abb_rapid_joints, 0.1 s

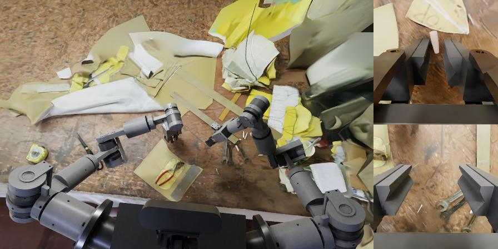R joints 150 -88 -104 -98 38 129 5, 398 -106 204, 19 24 -95, 79 -61 0, 51. L joints 33 100 -41 -61 -40 98 -110, 443 91 18, 0 0 -100, 67 -74 0, 16. Camera -42 -5 1257, 42 2 -91, 10 -100 2
T_ROB_R: MoveAbsJ [149.9,-87.6,-103.8,-98.2,37.7,129.1,4.7], vmax, fine, tool0;
T_ROB_R: g_MoveTo 50.9;
T_ROB_L: MoveAbsJ [33.0,99.6,-40.9,-60.9,-40.2,98.1,-110.4], vmax, fine, tool0;
T_ROB_L: g_MoveTo 15.7;

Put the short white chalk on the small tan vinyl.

T_ROB_R: MoveAbsJ [150.2,-87.9,-104.2,-97.5,37.6,129.0,4.6], vmax, fine, tool0;
T_ROB_R: g_MoveTo 51.5;
T_ROB_L: g_MoveTo 5.8;
